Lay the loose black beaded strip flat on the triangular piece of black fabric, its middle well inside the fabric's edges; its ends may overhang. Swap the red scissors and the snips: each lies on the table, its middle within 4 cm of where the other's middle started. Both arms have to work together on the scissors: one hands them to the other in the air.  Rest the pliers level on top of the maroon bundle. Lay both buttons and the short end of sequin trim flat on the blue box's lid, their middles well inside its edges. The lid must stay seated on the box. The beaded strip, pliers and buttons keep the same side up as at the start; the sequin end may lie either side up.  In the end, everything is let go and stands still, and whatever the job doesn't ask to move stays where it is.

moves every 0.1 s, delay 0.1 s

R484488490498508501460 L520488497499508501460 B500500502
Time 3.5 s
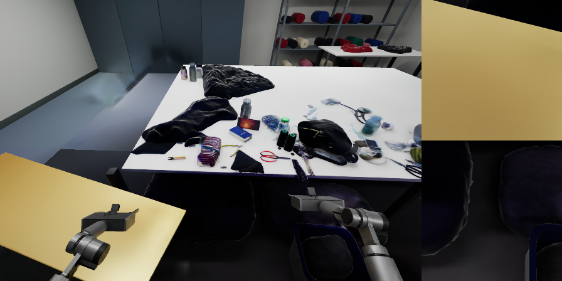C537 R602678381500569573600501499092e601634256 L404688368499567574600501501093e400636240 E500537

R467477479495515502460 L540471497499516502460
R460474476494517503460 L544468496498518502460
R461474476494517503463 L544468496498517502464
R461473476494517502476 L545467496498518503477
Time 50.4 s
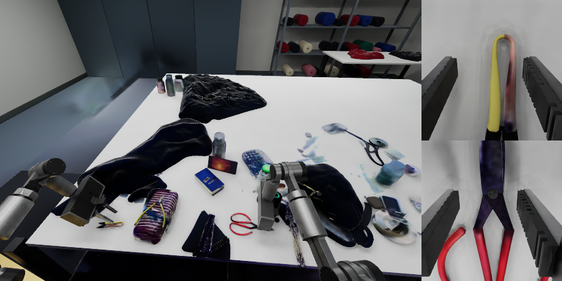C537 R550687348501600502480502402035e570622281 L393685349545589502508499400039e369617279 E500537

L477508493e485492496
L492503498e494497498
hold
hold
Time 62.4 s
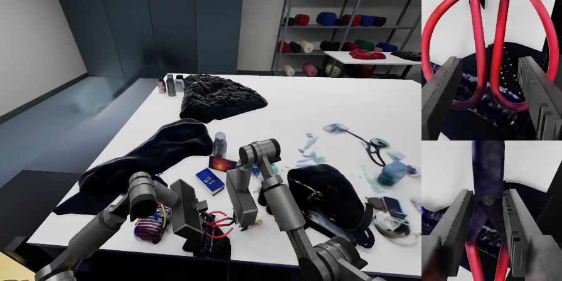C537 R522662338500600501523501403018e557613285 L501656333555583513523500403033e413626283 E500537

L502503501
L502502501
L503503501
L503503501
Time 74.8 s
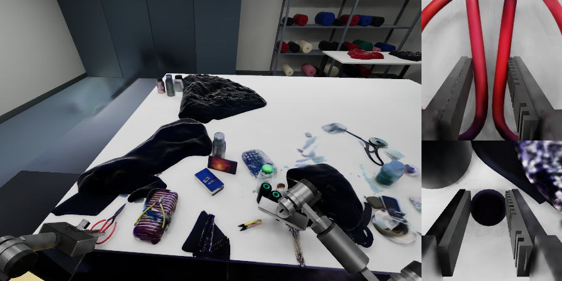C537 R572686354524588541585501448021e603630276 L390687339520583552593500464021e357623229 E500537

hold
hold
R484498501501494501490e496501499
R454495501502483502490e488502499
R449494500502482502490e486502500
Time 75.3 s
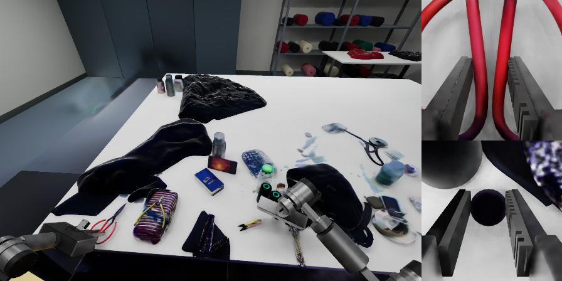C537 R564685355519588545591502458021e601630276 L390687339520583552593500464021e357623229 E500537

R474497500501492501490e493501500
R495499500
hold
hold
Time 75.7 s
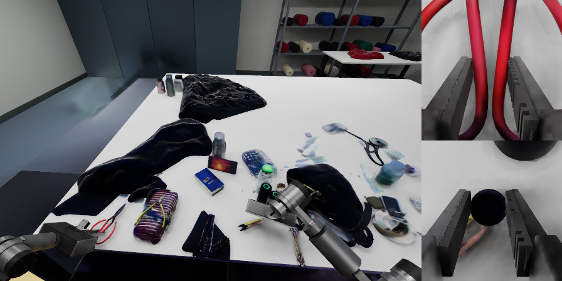C537 R556684355513587547594504466021e597630277 L390687339520583552593500464021e357623229 E500537

hold
R496500504501498501490e499500501
R484502513501494501490e494497505
R469503524502489501490e486494512
R456501533504485502490e480491515
R448500539505482502490e476488518
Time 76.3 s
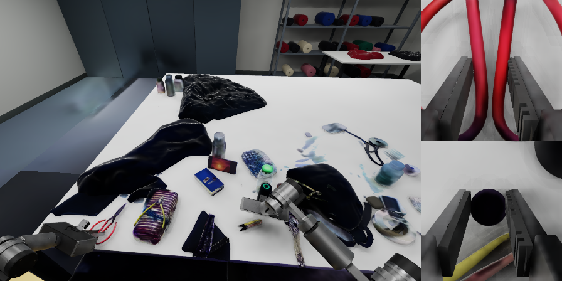C537 R545685364505586551598506480021e593628280 L390687339520583552593500464021e357623229 E500537

R443498541507481501490e473485520
R442494542509481500490e471482520
R444492540509481500490e471481518
R449489537510482499490e472481516
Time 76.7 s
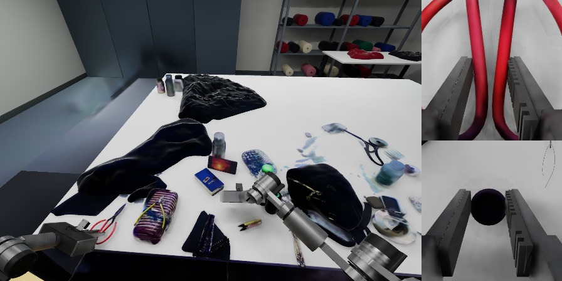C537 R521684382488579560599507511021e582621288 L390688339520583552593500464021e357623229 E500537

R456487532510485498490e475482513
R465487526509488499490e479484510
R475488519508491499490e486488507
R486493511505495499490e491493504
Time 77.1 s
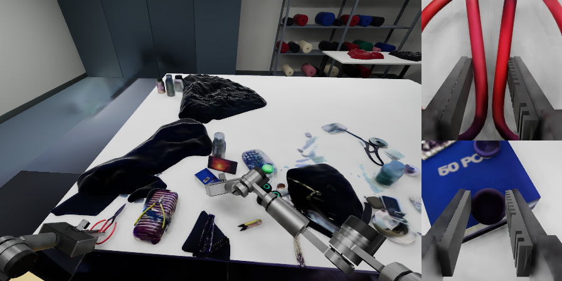C537 R506679394478571567595501530021e573615292 L390688339520583552593500464021e357623229 E500537

R494497504e496497501
hold
hold
hold
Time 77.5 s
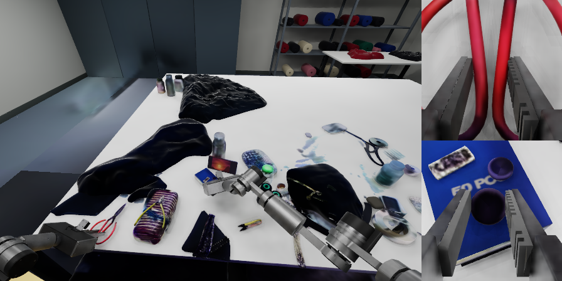C537 R505679395477570568595500532021e571614293 L390688339520583552593500464021e357623229 E500537

hold
R498503501 L501504501
R497507501 L502508502
R497507501 L501508503
R497507502 L501508502
R498506502 L501507502
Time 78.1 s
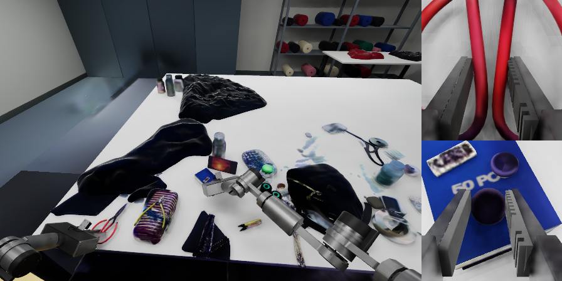C537 R504682396477570568595500532021e569613293 L390691340520583553593500464021e358624230 E500537

R499504501 L501505501
R499502501499500500514 L500502501500501499514
R499500500499500500512 L500500500500501499514
R500499500500500500505 L500500500500500500510
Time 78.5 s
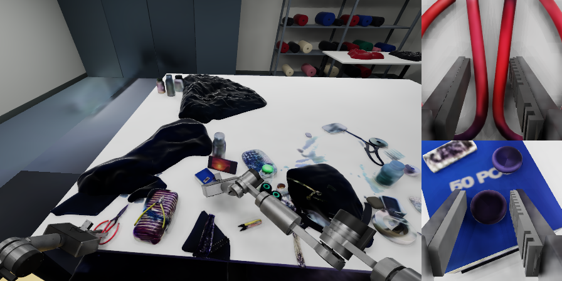C537 R503683396477571567595500532033e568612293 L391691340522582553593499463034e358624230 E500537

hold
hold
hold
R501492497 L499492498
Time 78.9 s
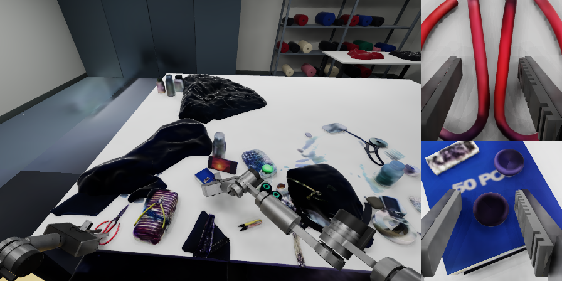C537 R503682396477570567595500532033e569613293 L390691341521582553593500463034e357623229 E500537

R502484494 L498484495
R505476486e516515491 L494476486
R508471479e519519487 L492471479
R510470477 L491470476
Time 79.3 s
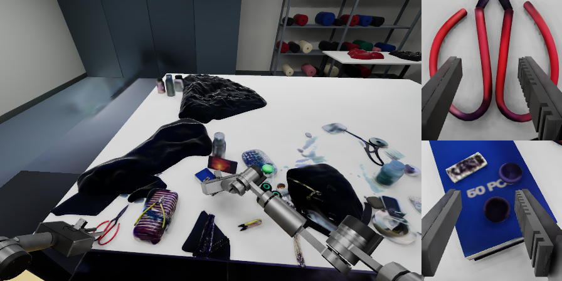C537 R504670389477570567595500532033e575617291 L388679335521582554593500463034e353619225 E500537

R510469478 L490469476
R509469478 L490470476
R509469478 L491470475
R505483488 L495484486
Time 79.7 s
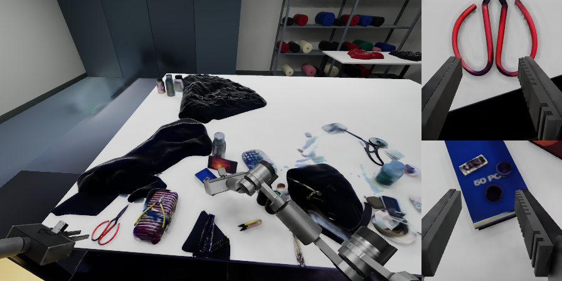C537 R508657380477570567595500533033e580620288 L384666326521582554593500463034e349613218 E500537

R502497497 L499498496
hold
hold
hold
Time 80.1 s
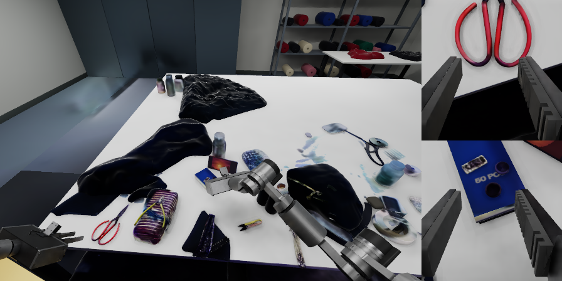C537 R508657380477570567595500532033e581621288 L384666325521582554593500463034e348611216 E500537

hold
hold
hold
hold
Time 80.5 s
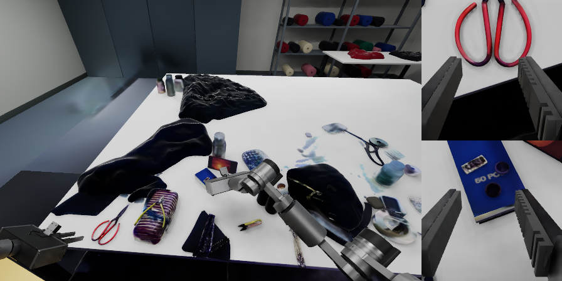C537 R508657380477570567595500532033e581621288 L384666325521582554593500463034e348611216 E500537

hold
hold
hold
hold
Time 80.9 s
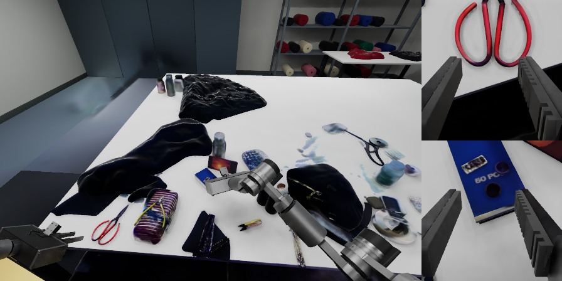C537 R508657380477570567595500532033e581621288 L384666325521582554593500463034e348611216 E500537

hold
hold
hold
